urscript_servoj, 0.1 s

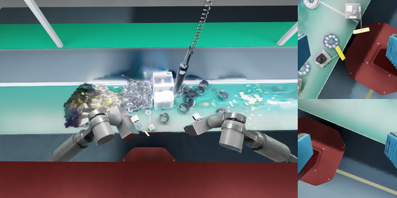R joints 119 -72 28 114 25 -100 -136, 269 -227 183, 23 10 -97, 41 -91 0, 74. L joints -88 -96 151 -111 5 92 2, 278 69 167, 20 -35 -92, -87 -50 0, 74. Torso joints 333. Base. Head 0 60. Camera 59 1 834, 50 0 -87, 0 -100 0
servoj([2.0845, -1.2653, 0.4900, 1.9905, 0.4407, -1.7403, -2.3657]) # right
rq_move(0) # right
servoj([-1.5289, -1.6805, 2.6299, -1.9397, 0.0843, 1.6023, 0.0283]) # left
rq_move(0) # left
set_torso([0.333])
set_base([0.000, 0.000, 0.0000])
set_head([0.0001, 1.0496])

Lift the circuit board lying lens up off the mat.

set_base([0.010, 0.002, 0.0000])
set_head([0.0000, 1.0480])
